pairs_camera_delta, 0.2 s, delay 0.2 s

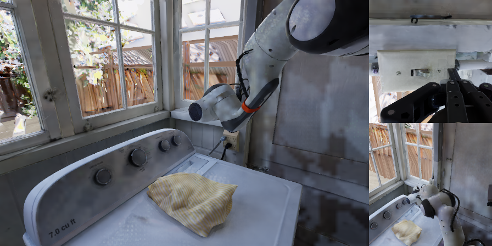R 246 -73 934, 61 -9 79, -9 98 19, 0. Camera 460, -2 -95 -30

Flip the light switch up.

position x=+10 y=-13 z=+17 rotation rx=-1.9 ry=-0.9 rz=-0.4
